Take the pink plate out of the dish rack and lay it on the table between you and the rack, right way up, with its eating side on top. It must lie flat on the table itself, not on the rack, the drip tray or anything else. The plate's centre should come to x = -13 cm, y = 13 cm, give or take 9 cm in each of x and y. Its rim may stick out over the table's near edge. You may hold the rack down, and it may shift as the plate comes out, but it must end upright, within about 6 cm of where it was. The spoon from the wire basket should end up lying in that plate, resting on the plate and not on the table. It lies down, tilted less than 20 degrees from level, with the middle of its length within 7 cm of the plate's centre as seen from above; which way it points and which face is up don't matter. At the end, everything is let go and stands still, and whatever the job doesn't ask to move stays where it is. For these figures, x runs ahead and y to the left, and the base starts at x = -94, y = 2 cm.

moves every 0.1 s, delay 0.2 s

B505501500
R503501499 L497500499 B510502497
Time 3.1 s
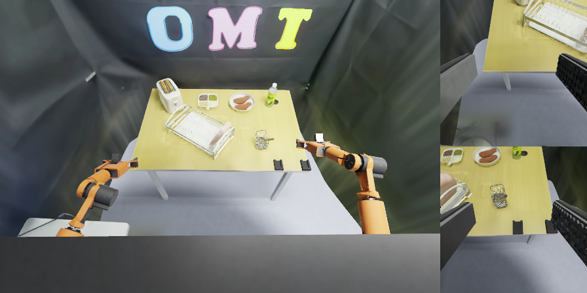C556 R600692392498568573600503500073e606648255 L401705375497569573600503501074e398650237 E500556

R503502499 L497501499 B515502496
R502501500 L498501499 B518503495
B519504495
B519504494
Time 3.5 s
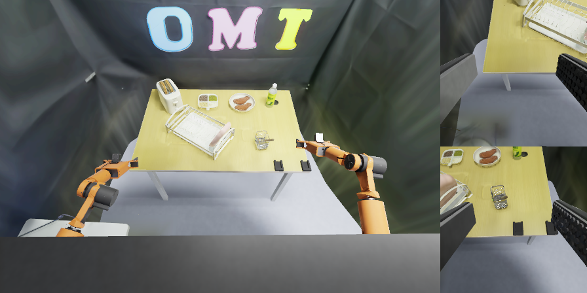C556 R600692392498568573600503500073e606648254 L401705375497569573600503501073e398650237 E500556

B519504494
B520504494
B520504494
B520504494
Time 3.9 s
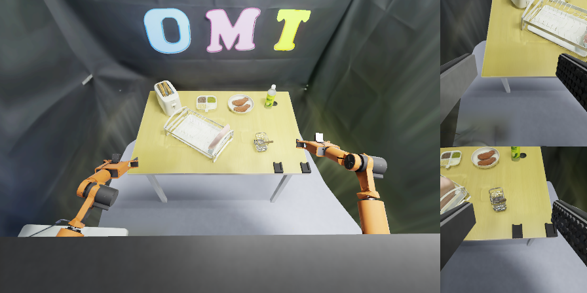C556 R600692392498568573600503500073e606648254 L401705375497569573600503501073e398650237 E500556

B520504494
B519504494
B519504494
B519504494
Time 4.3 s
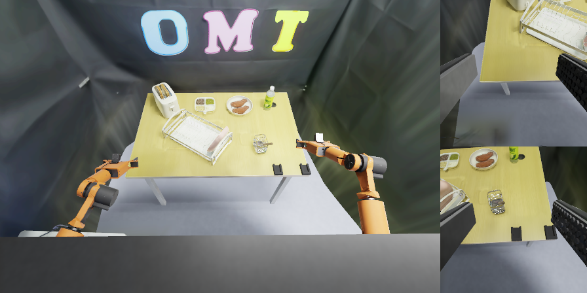C556 R600692392498568573600503500073e606648254 L401705375497569573600503501073e398650237 E500556

B519504494
B519504494
B520504494
B520504494
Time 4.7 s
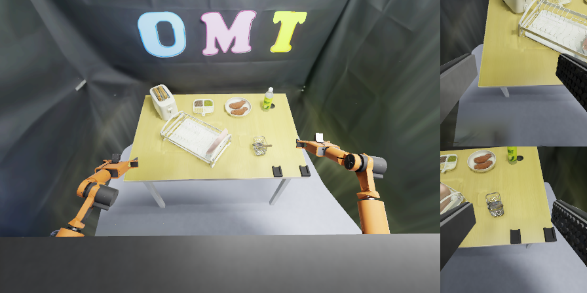C556 R600692392498568573600503500073e606648254 L401705375497569573600503501073e398650237 E500556

B520504494
B519504494
B519505494
B519505494
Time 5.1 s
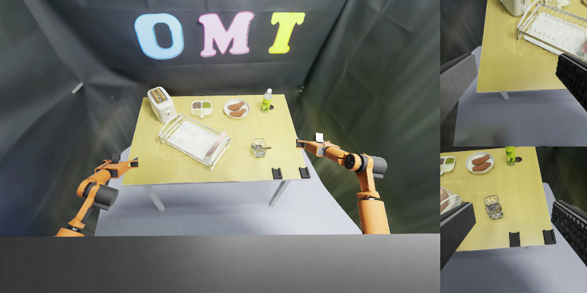C556 R600692392498568573600503500073e606648254 L401705375497569573600503501073e398650237 E500556

B519504494
B520504494
B520504494
B520504494
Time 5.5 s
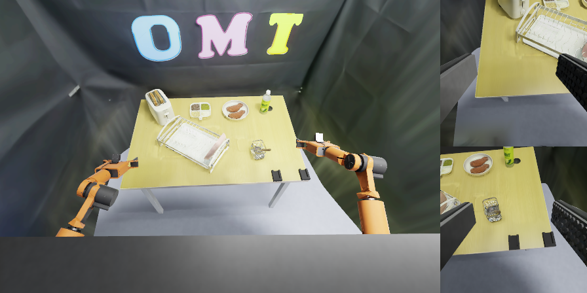C556 R600692392498568573600503500073e606648254 L401705375497569573600503501073e398650237 E500556

B519504494
B519504494
B519504494
B519504494
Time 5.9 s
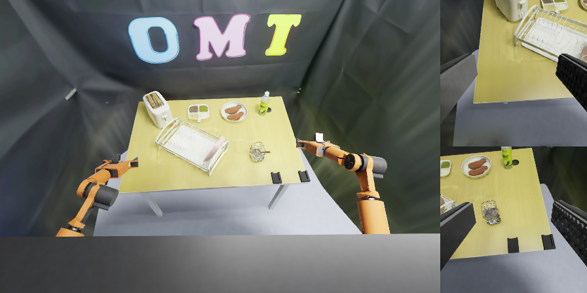C556 R600692392498568573600503500073e606648254 L401705375497569573600503501073e398650237 E500556

B519504494
B519504494
B519505494
B520505494
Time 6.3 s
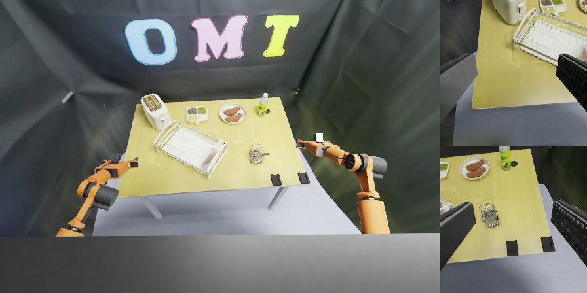C556 R600692392498568573600503500073e606648254 L401705375497569573600503501073e398650237 E500556

B520505494
B520504494
B520504494
B519504494
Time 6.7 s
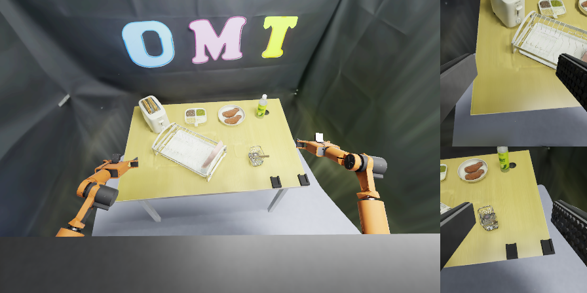C556 R600692392498568573600503500073e606648254 L401705375497569573600503501073e398650237 E500556

B519504494
B519504494
B519504494
B519504494
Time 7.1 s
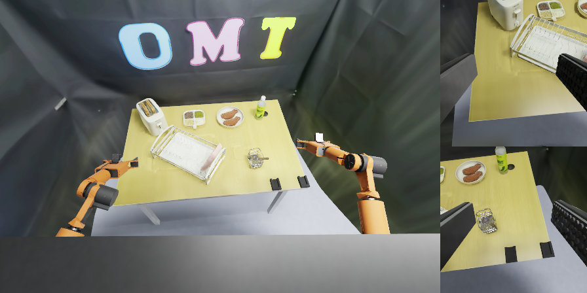C556 R600692392498568573600503500073e606648254 L401705375497569573600503501073e398650237 E500556

B519504494
B519504493
B519504494
B520504494
